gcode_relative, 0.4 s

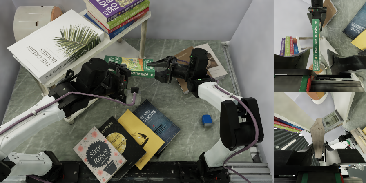R 345 -74 259, 28 95 -11, -54 6 -84, 28. L 282 26 299, 56 -71 -43, -55 7 -83, 64. Camera -180 6 957, 52 -4 -86, -1 -100 4

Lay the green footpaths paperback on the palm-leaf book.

T1 G91 G1 X0.4 Y-0.7 Z0.0 A0.0 B0.0 C0.0 S17.3
T2 G91 G1 X9.2 Y-3.2 Z-6.7 A0.7 B0.5 C0.0 S63.8
